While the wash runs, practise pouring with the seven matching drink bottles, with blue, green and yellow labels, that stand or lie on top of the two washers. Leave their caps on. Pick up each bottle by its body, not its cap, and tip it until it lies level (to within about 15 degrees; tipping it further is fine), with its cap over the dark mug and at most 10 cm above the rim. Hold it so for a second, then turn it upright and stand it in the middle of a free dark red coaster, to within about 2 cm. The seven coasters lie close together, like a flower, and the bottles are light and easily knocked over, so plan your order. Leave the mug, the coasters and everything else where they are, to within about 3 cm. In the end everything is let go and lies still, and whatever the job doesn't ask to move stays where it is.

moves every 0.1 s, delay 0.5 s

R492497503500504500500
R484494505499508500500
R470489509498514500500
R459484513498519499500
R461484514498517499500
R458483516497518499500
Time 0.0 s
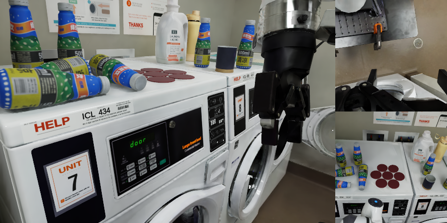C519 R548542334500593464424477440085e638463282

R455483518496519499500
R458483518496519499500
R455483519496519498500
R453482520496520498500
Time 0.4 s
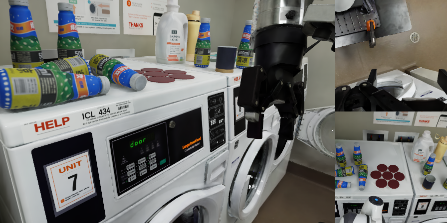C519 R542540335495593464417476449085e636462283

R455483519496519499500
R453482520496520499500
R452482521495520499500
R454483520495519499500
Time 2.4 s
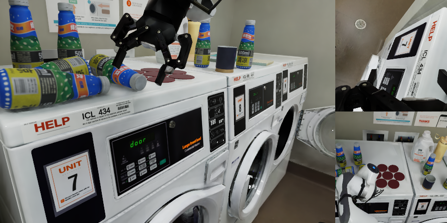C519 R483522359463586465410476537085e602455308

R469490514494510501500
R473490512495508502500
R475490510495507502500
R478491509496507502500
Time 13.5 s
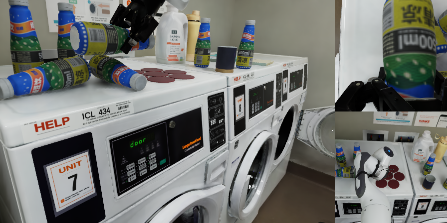C519 R468511401448582477433477570062e586462329

R522496530503498502490
R522496532504498502490
R524495536504499503490
R519496530503498503490
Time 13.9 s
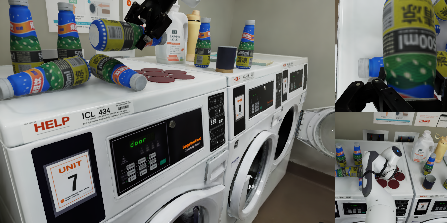C519 R476509410447583480434474570062e587462331

R520496530503498503490
R521496532503498503490
R524495536504499504490
R518495529503498504490
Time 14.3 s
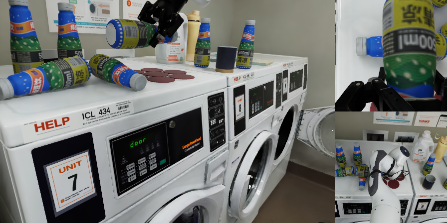C519 R483507419447583483434472570062e588463333

R519495530503498504490
R520494531503498504490
R523493536504499505490
R518494529503499505490
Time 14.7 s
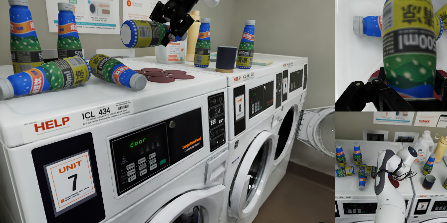C519 R491507428446583486435470570062e589463335

R519494530503498505490
R520494531503498505490
R524494536504498505490
R519495529503498505490
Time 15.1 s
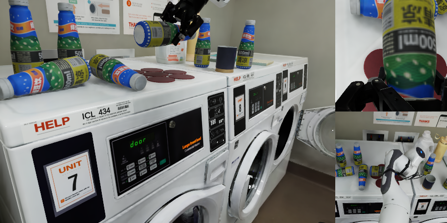C519 R498506437446583489436467570062e590465338

R520495531504499505490
R521495532504499505490
R525494535505499505490
R519494529504498505490
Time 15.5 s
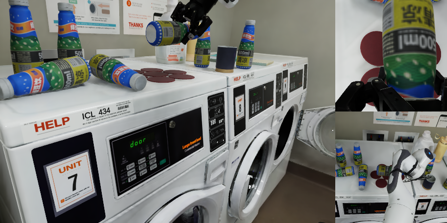C519 R506505446445583492437465569062e591466342

R521494530504498505490
R522494532505498505490
R526494536505499506490
R521495529504499505490
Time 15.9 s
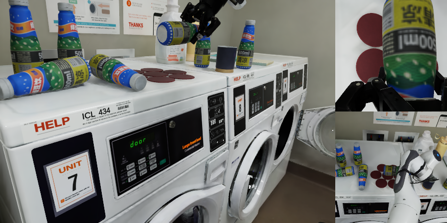C519 R514505454443582496439461569062e592468346

R522495530505499505490
R521495529505499505490
R520495528505499506490
R517495524504498505490
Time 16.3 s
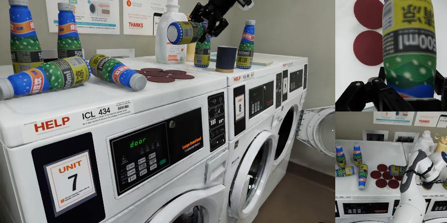C519 R522504463442581499440458568062e593471350

R515496521504498505490
R512496519504498504490
R509495517504498504490
R508495515504498504490
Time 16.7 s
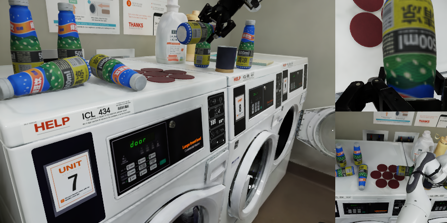C519 R529504471440580502442455568062e595473354

R506495513504498504490
R505496511503498504490
R505496510503498504490
R505496510503498504490
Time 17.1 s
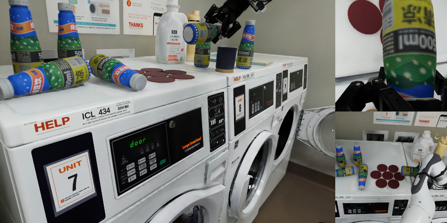C519 R535504476439579504444452567062e597476357

R506496511503499504490
R504496509503498504490
R502496507503498503490
R500496506502498503490
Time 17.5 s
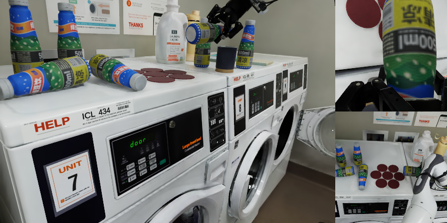C519 R537503478438578505444451567062e597477359

R499496505502498503490
R499496504502498503490
R500496504502499503490
R500497504502499503490
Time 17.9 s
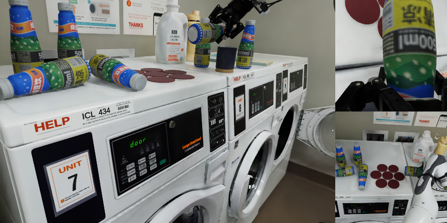C519 R539503480437578506445450567062e598478360

R501498503
R500499502
hold
hold
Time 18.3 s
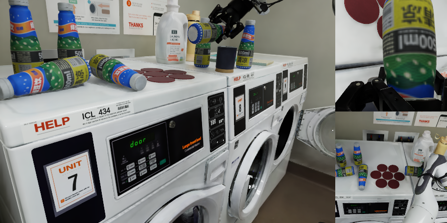C519 R539503480437577506445449566062e598479361

hold
hold
hold
R494499498503500497490
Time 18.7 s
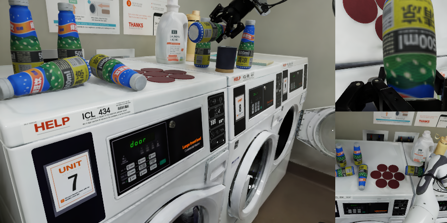C519 R539502481435576506445447565062e598479361

R488499495505500494490
R478498489510499488490
R471497483513499483490
R466496477516499480490
R466496473517499479490
R468498473517500479490
R470500473516500479490
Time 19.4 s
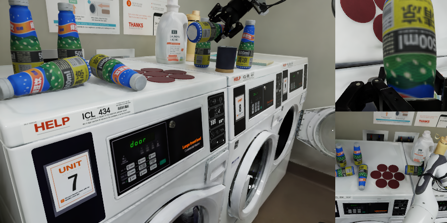C519 R537502482436576509444446563062e597478360

R471502476516500479490
R471502478517500479490
R470502481517500480490
R469502482517499480490
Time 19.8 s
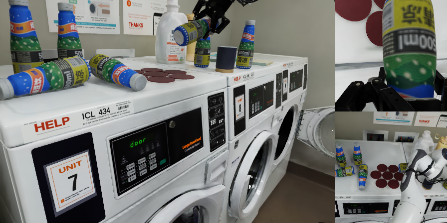C519 R524500479450584521433447551062e590474353

R468502484518499480490
R468501486518499480490
R466502488519499480490
R464502491519499480490
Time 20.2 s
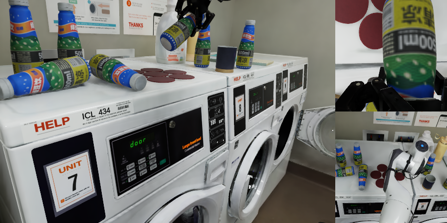C519 R512499475467587536421454541062e584470345

R462503495520499480490
R460503498520499480490
R458501502521499480490
R455499504521499480490
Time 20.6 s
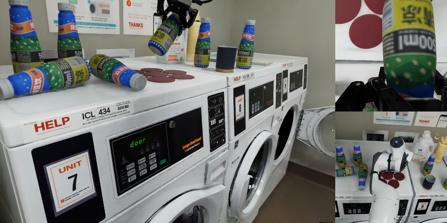C519 R500499470484584551412464531062e578470341

R456499505520499481490
R459499505519500482490
R473497506514501487490
R479497506513502489490
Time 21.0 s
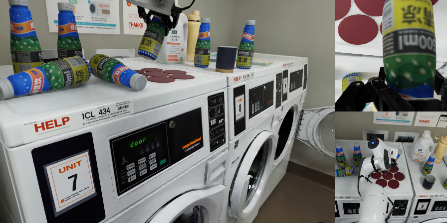C519 R488501467498575566405477523062e570473338

R484497506511502490490
R490496505509502492490
R493499503507502494490
R496501503506502495490
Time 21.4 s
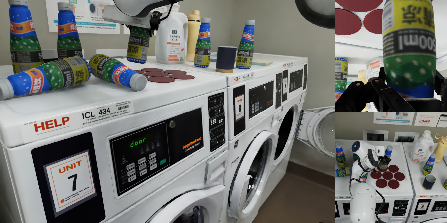C519 R475503466507563578402491517062e560481338

R500503502505503496490
R502504501504503497490
R503501501504503498490
R504501500503502498490
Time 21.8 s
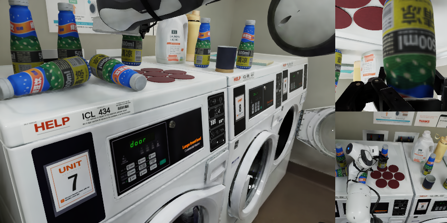C519 R469504467512555582401497516062e554488339

R504501500503502498490
R504502500503502499490
R504503500502501499490
R504503499
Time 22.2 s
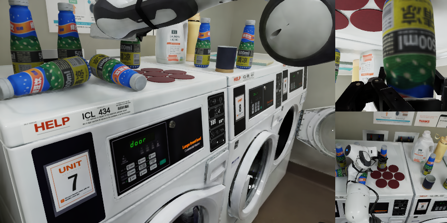C519 R467507468513553584401499516062e552490340

R504503499
R504502499
R504502499
R504501499
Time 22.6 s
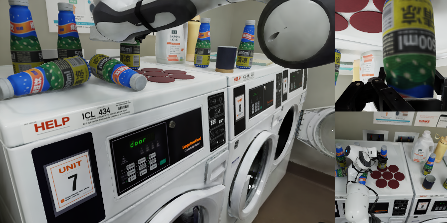C519 R467508468514553584401499517062e552491340

R504500499
R504499499
R504499499
R504499499
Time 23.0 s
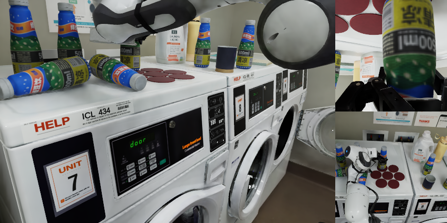C519 R467509468514553584402499518062e552491340

R503499498
R504499498
R503499498
R502499498
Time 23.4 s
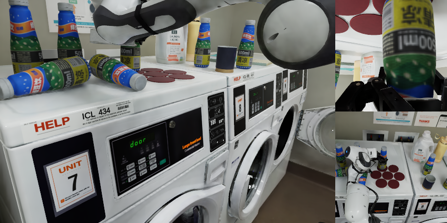C519 R467510468515552584402499518062e552491340

hold
hold
hold
hold
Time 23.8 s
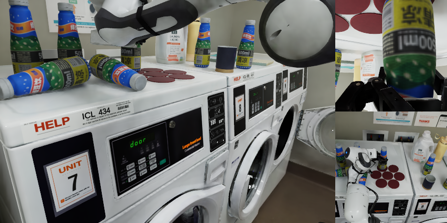C519 R468510468515551585402500518062e552490339

hold
hold
hold
hold
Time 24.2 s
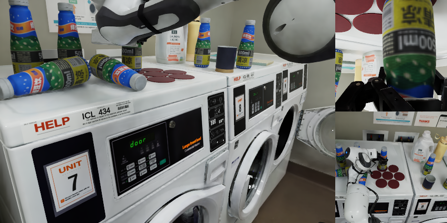C519 R468509468515551585402500518062e552489338

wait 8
R499500501501500500523
R499500501501500500523
R499501501500500500523
R499501501500501500517
R500502501500501500509
hold
hold
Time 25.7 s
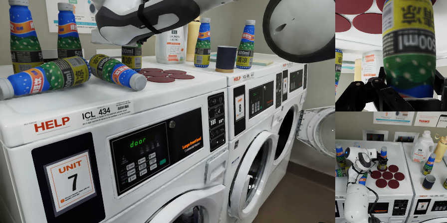C519 R468509468515551585402500518065e552489338

hold
hold
hold
hold
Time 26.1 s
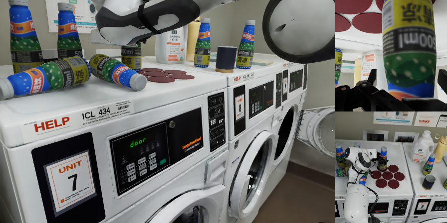C519 R468509468515551585402499518085e552489338

hold
R501496492
R500493484
R503489474499499500500
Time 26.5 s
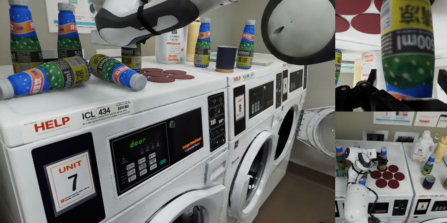C519 R468510468515551585402499518085e552489338

R507486466
R516485462498498499500
R526488461496498499500
R536491463495498499500
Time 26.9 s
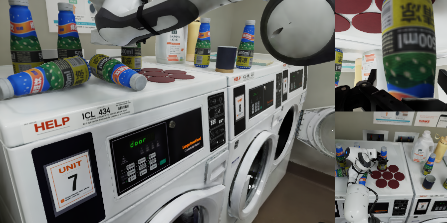C519 R468509468515550585402499518085e552489338

R543495464494497499500
R551497470494496499500
R556500474493495499500
R544504478494494500500
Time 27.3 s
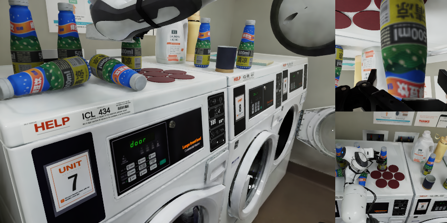C519 R467504462514549586401499517085e554485335

R544507487494493500500
R543509494494493500500
R546509501495492499500
R546509509495492499500
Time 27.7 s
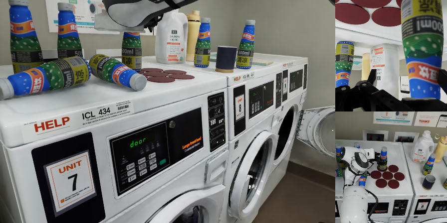C519 R476499457515551585402500517085e562475329

R545508514495492499500
R543509518495492499500
R531510511495493500500
R528511512495493500500
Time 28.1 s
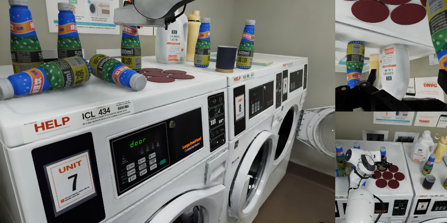C519 R488497457514554583401500516085e572467326

R526512514495493500500
R528511520495493500500
R523511515496493501500
R523510519496494501500
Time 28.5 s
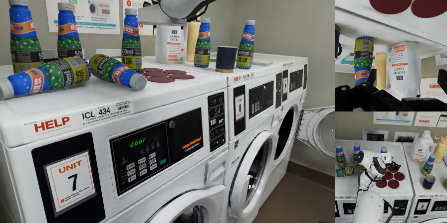C519 R501496465512555583401501514085e578464327

R523511521497494501500
R524512527497494500500
R519511522498494500500
R519510525498495500500
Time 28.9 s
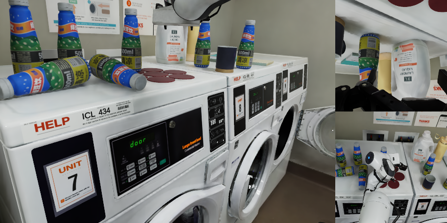C519 R510497473511556582401501512085e580464329

R518508528499495500500
R521507533499495500500
R516505528500495500500
R517506530500495500500
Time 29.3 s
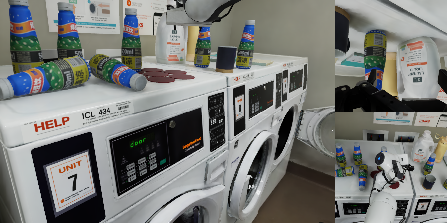C519 R518497481509558581401500510085e582464332

R516505529500495500500
R515505529500496500500
R512504524501496500500
R508504521501496500500
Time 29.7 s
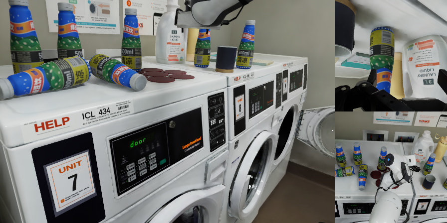C519 R526499489507559581400500509085e582466336

R505504517501496500500
R504503515501496500500
R504502513501496500500
R503502511500496500500
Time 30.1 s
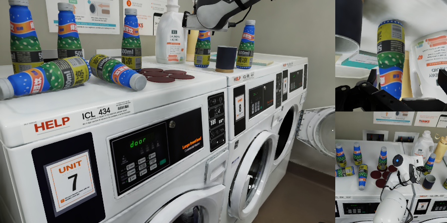C519 R533500498507559581400500508085e582468340

R501502508500496500500
R500501507500496500500
R500501507501496500500
R501501507501496501500
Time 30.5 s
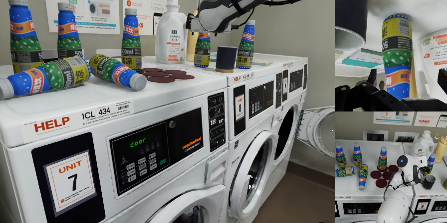C519 R536501503506558581400500508085e581471344

R501502506500497501500
R499502504500497501500
R497501502500497500500
R496501500500496500500
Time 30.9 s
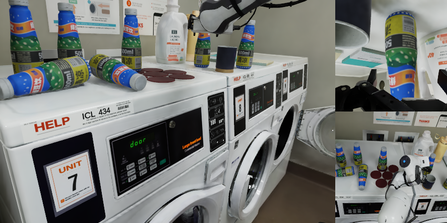C519 R538501506506558581400501507085e581472346

R496501500500496500500
R497501500500497500500
R498501499
R498501499
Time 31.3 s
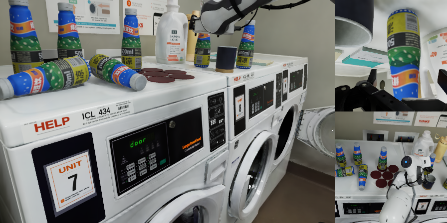C519 R539502507506557582400500507085e582472347

R499501499
R500502499
R501502499
R501501498
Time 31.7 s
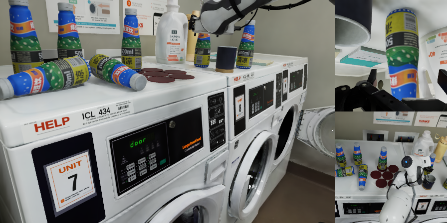C519 R539502508505557582400500505085e582473347

R500501498
R500501498
R501504506
R501508515
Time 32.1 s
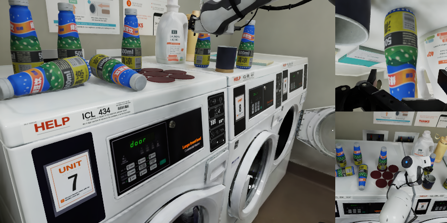C519 R538502508504557582400500504085e582473347

R501512528
R501513540
R500512545
R498511546
R497507539
R495504533
R495501524
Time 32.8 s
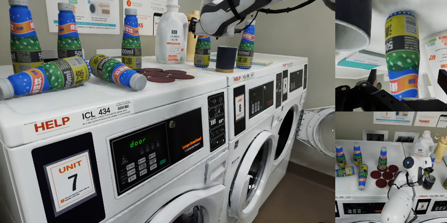C519 R539505510503559581400499504085e581475350

R495498518
R496497512
R496496508
R497496505
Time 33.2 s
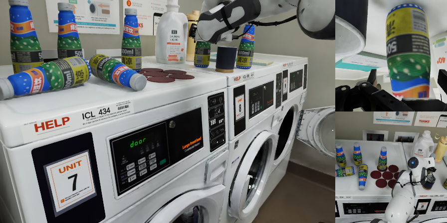C519 R540510521502558581400499504085e580483359

R497496503
R497496502
R498497501
R498497501
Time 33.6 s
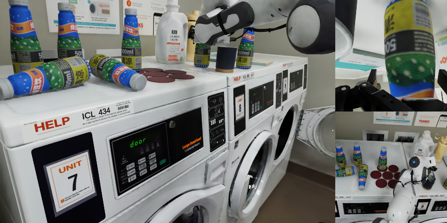C519 R540511525502557582400499504085e579489363

R498498502
R499499501
hold
R500500500500500500460
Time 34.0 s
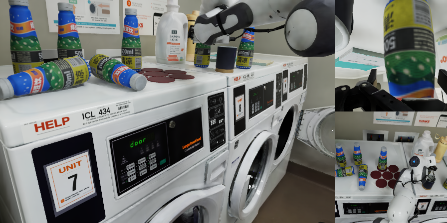C519 R539510526503557582400500504085e579490364

R501500500500500500460
R501500499500500500460
R500500499500499500460
R500500499500499500460
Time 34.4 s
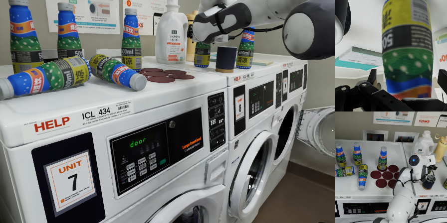C519 R539510526504557582400500504085e579491365

R500500499500500500460
R500500499500500500460
R500500499500500500460
hold
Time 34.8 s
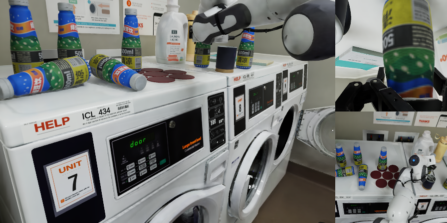C519 R539510527504557582400500504063e579492365

hold
hold
hold
R500495499
